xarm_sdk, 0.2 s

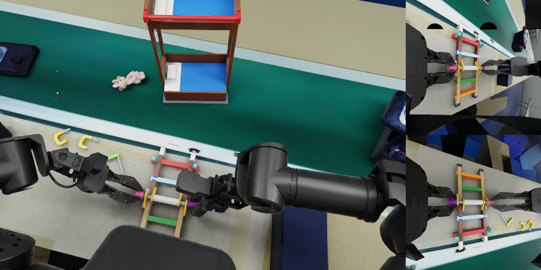R 246 15 41, -14 40 -91, 99 7 -12, 20. L 235 194 41, 0 -71 -71, -100 -7 7, 22. Camera 126 -43 881, 38 10 -92, 25 -97 0
right.set_servo_cartesian([246.3, 14.9, 41.0, -172.5, -23.9, 91.3])
right.set_gripper_position(157)
left.set_servo_cartesian([234.7, 193.6, 41.1, 174.5, -44.8, -82.4])
left.set_gripper_position(172)

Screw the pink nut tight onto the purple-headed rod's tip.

right.set_servo_cartesian([257.2, 16.7, 37.4, -155.2, -22.3, 83.5])
right.set_gripper_position(0)
left.set_servo_cartesian([226.3, 187.5, 42.3, 196.3, -44.4, -98.3])
left.set_gripper_position(0)
